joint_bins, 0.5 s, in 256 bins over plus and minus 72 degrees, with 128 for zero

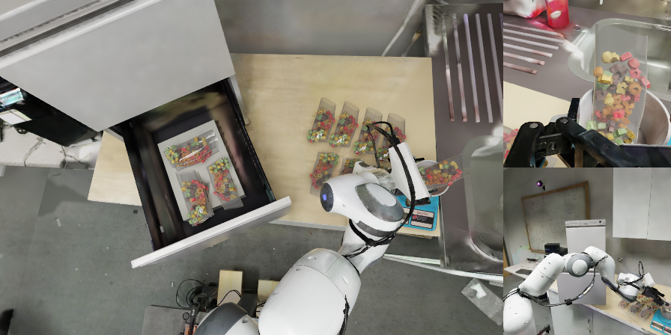R joints -30 47 -14 -82 -99 154 -53, 618 -606 149, 24 -88 -41, -97 -26 -2, 88. Camera 438 -208 952, 24 12 -96, 3 -99 -11

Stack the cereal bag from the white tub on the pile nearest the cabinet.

129 128 127 128 127 129 130 254
